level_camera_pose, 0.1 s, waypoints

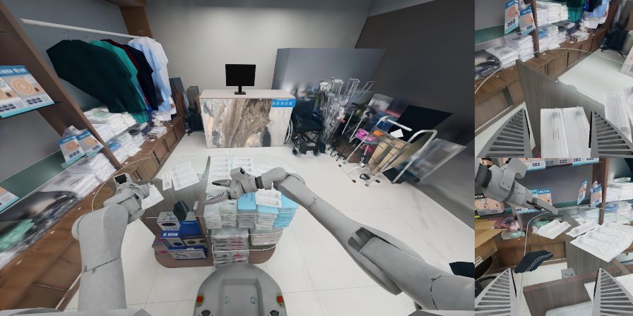R -130 544 408, -92 39 8, 13 10 99, 119. L -499 543 423, -52 57 63, 77 0 64, 90. Base. Camera 632, 0 62 78, 100 -1 0
R468636352408539508513510599119 L375636356448557563577500564090 B500500500

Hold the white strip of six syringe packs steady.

R476642362415552496499505600119 L375636356447557563577500564091
